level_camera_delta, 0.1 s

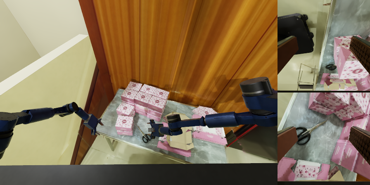R 73 883 436, -40 80 45, -4 -51 86, 75. L -313 933 449, 31 95 -2, 16 -3 99, 75. Base. Camera 1110, 0 73 68, 100 0 0

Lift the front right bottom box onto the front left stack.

R496503493500499500500 L500500500 B500500500
